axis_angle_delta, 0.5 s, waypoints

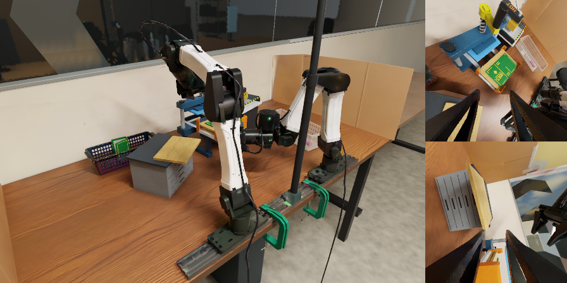R 262 114 197, 68 74 -1, 17 -14 98, 34. L 394 103 321, 28 -64 -72, -66 -67 34, 50. Camera -414 679 646, 69 -55 -47, -62 -78 -1

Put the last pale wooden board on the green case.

right position: -0.8 3.6 -4.4; rotation: -0.76 -0.65 -0.01 12.0; gripper: 2.8
left position: -0.2 -0.2 0.1; rotation: -0.80 0.54 -0.26 1.3; gripper: 5.0
